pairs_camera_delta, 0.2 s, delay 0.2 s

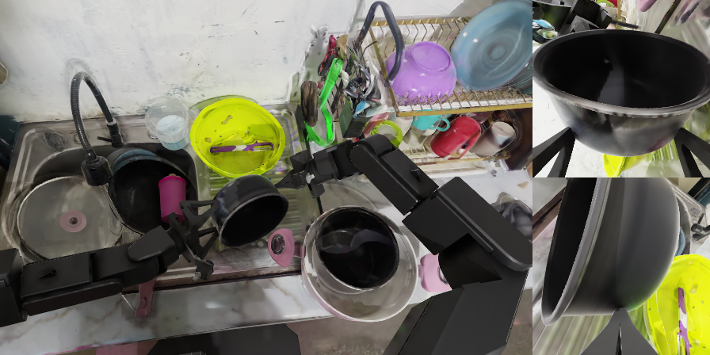R 26 18 770, -85 33 41, -36 -93 -1, 0. L -110 87 731, 74 -43 51, -8 71 70, 88. Camera 823, 7 -44 -89

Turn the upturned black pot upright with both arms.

R: position x=-15 y=+13 z=+8 rotation rx=-0.8 ry=-4.2 rz=-4.2 | L: position x=+34 y=-1 z=-5 rotation rx=-8.6 ry=+3.5 rz=-7.7 grip=-2
